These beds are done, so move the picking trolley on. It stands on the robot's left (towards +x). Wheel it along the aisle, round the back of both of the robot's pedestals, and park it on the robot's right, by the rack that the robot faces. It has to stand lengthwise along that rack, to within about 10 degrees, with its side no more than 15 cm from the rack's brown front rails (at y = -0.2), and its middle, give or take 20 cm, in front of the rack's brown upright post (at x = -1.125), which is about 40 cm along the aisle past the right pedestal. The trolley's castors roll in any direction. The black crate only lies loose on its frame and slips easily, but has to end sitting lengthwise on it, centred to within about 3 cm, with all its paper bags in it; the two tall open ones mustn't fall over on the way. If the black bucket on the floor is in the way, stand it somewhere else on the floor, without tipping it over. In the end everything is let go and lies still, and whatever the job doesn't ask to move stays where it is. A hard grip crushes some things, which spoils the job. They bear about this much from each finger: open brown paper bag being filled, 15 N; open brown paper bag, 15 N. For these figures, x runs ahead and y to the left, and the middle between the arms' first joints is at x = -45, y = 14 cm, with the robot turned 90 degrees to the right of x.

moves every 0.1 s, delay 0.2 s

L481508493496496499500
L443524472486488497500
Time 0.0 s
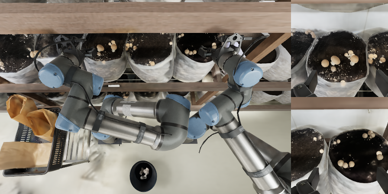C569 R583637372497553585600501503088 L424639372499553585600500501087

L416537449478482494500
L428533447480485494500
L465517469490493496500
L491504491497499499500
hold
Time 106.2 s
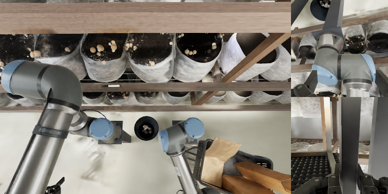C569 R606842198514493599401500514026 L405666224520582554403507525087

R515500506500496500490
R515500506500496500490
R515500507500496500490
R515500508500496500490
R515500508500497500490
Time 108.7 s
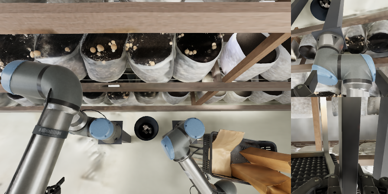C569 R627842209495493600400499495027 L405666224520582554403507525087

R502500502500499500490
R503500503
R503500503
R503500502
R503500502500499500490
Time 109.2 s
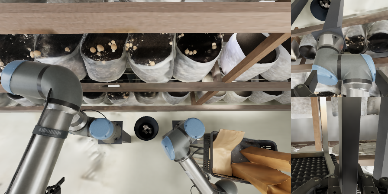C569 R628842210494493600400499494027 L405666224520582554403507525087

R503500501
R503500502
R502500502500499500490
R502500503
R502500502
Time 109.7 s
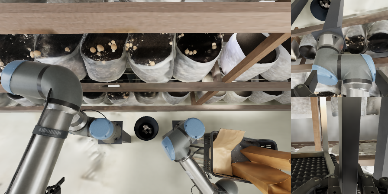C569 R629842211494493600400499494027 L405666224520582554403507525087

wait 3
R502500501
R502500502
R505500504500499500490
R506500506500498500490
R510500508500497499490
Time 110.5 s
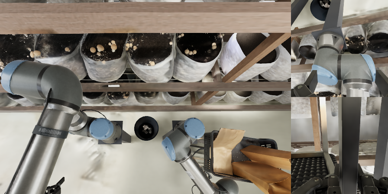C569 R631842212492493599400499492027 L405666224520582554403507525087

R511500510500497499490
R512500511500497500490
R511500512500496500490
R511500511500496500490
R512500512500496500490
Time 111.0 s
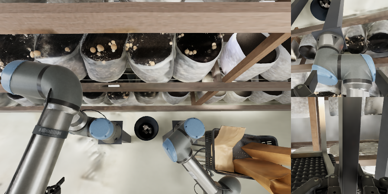C569 R635842216488493599401499488027 L405666224520582554403507525087

R512500511500497500490
R512500511500497500490
R511500511500497500490
R511500511500497500490
R511500512500497500490
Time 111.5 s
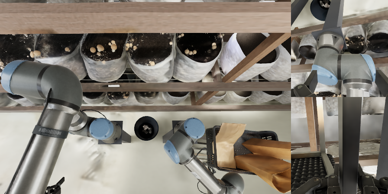C569 R640842222482492598402500482027 L405666224520582554403507525087

R511500512500497500490
R512500512500497500490
R512500511499497500490
R512500511500496500490
R511500511500496500490
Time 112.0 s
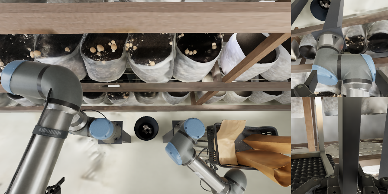C569 R645842227478492597403499478028 L405666224520582554403507525087

R512500511500497499490
R510500512500497500490
R511501512500497500490
R512500511500496500490
R510500512500496500490
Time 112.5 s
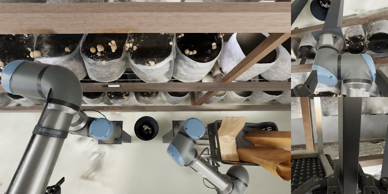C569 R650842232472493596404500472028 L405666224520582554403507525087

R510500512500496500490
R511501512500497500490
R511501511500497500490
R510501512500497500490
R509501513500497500490
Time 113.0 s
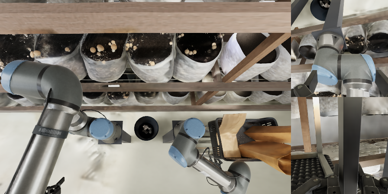C569 R656842238467493594406500467028 L405666224520582554403507525087

R508501514500497500490
R508501514
R506501514500498500490
R505501515500498500490
R504501515
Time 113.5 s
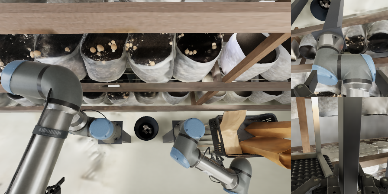C569 R659842243463493593407500463028 L405666224520582554403507525087

R502501516
R500501516
R496501516
R494501515
R492501514
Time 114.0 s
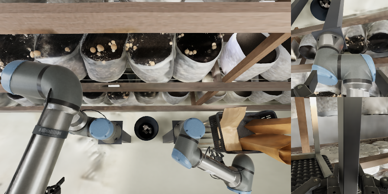C569 R659842251462493592408500462028 L405666224520582554403507525087

R490500512500501500490
R489500511
R487500510
R488500510
R486500508
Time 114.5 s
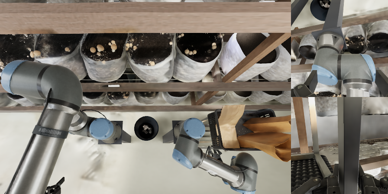C569 R654842257463493593407499463029 L405666224520582554403507525087

R486500507
R485500506
R485500506
R485500505
R490500503
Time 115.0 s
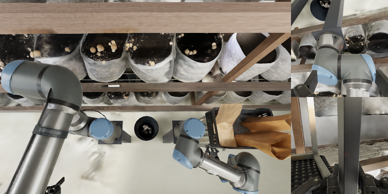C569 R648842260463493593407499463029 L405666224520582554403507525087

R491500502
R491500501
R489500502
R489500501500499500490
R491500501
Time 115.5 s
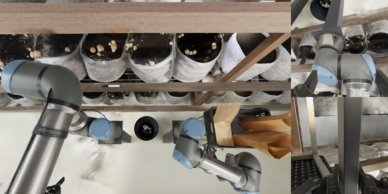C569 R643842261463493593407500463029 L405666224520582554403507525087

R491500501
R492500501
R493500501500499500490
R494500500
R494500500
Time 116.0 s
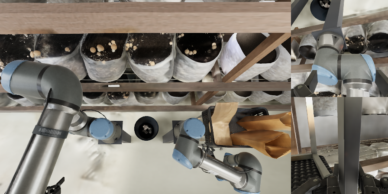C569 R640842262462493592407499462029 L405666224520582554403507525087

R494500501
R495500500
R496500500
R496500500
R496500500
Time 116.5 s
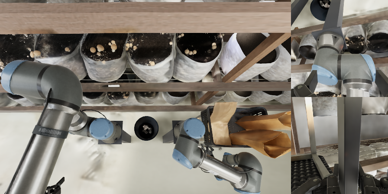C569 R638842262462493592408499461029 L405666224520582554403507525087

R496500500500499500490
R497500499
R497500500
R497500500
R496500500
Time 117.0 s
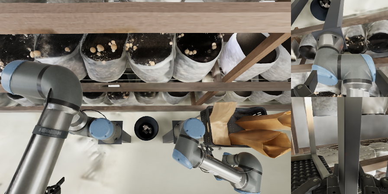C569 R637842263461493592408499461029 L405666224520582554403507525087

R496500500
R496500500
R497500500
R497500500
R497500500
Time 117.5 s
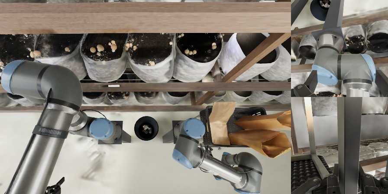C569 R636842263461493592408499461029 L405666224520582554403507525087

R498500499
hold
hold
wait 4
R500500500500499500540
R500500501500499500540
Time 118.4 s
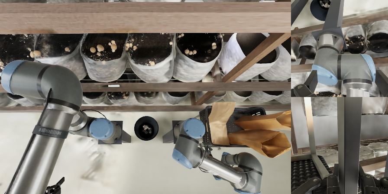C569 R635842263461493592408499461029 L405666224520582554403507525087

R500500501500499500540
R500501501500500500540
R500501500500500500537
R500500500500500500523
R500500500500500500510
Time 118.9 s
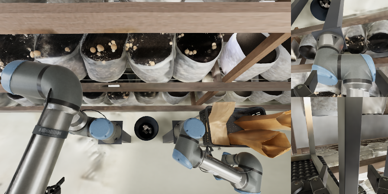C569 R635842263460493591408499460078 L405666224520582554403507525087

hold
hold
R503502495
R511504480
R519506461
R521505449
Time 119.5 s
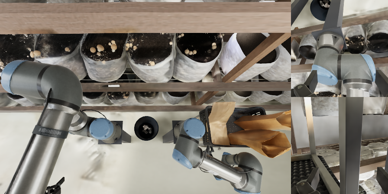C569 R638843258460493591408500460088 L405666224520582554403507525087

R517503449
R510501463
R504500482
R500500496
hold
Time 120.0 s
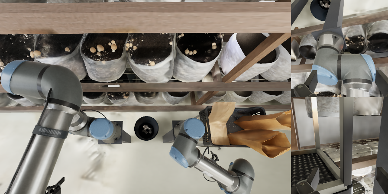C569 R644844242460493591408500460088 L405666224520582554403507525087

hold
hold
hold
hold
hold
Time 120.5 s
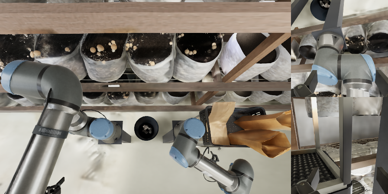C569 R644844242460493591408499460088 L405666224520582554403507525087

hold
hold
hold
hold
hold
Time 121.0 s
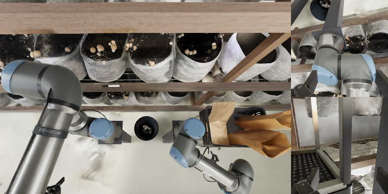C569 R644844242460493591408499460088 L405666224520582554403507525087

hold
hold
hold
hold
hold
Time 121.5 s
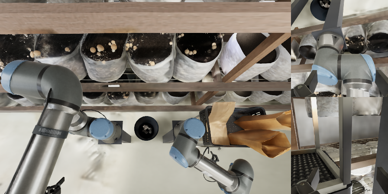C569 R644844242460493591408499460088 L405666224520582554403507525087

done
